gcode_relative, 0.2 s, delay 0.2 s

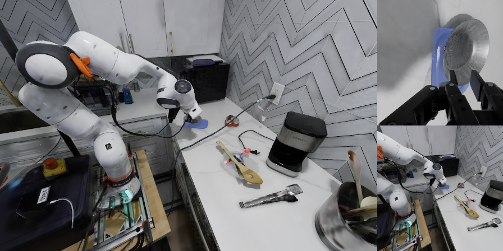R 465 137 108, 34 49 -80, 47 66 59, 24. Camera 121 -550 586, 35 74 -58, 90 -44 -1

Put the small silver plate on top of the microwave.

G91 G1 X0.9 Y-1.0 Z-4.6 A0.1 B0.1 C-0.1 S24.1
